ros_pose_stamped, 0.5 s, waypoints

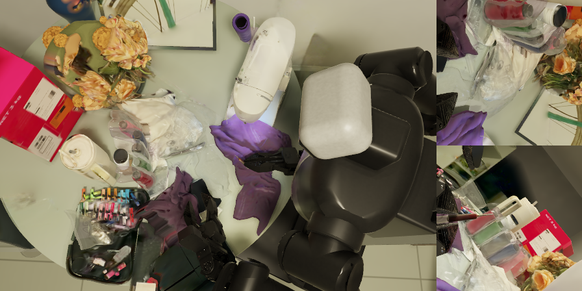R 220 3 152, 89 46 -2, 37 -74 -56, 9. L 312 186 198, 59 -62 -52, -53 -78 33, 42. Camera 192 287 1258, 12 -26 -96, -90 -43 0
right_pose: {position: {x: 0.2203, y: 0.0034, z: 0.1516}, orientation: {x: -0.712, y: 0.041, z: -0.603, w: 0.359}}
right_gripper: {position: 0.0093}
left_pose: {position: {x: 0.3125, y: 0.1862, z: 0.1977}, orientation: {x: 0.854, y: -0.179, z: 0.403, w: 0.276}}
left_gripper: {position: 0.0417}

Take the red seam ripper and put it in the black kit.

right_pose: {position: {x: 0.2482, y: 0.0244, z: 0.1499}, orientation: {x: -0.709, y: 0.056, z: -0.598, w: 0.369}}
right_gripper: {position: 0.0000}
left_pose: {position: {x: 0.3021, y: 0.1457, z: 0.1914}, orientation: {x: 0.848, y: -0.181, z: 0.393, w: 0.307}}
left_gripper: {position: 0.0331}
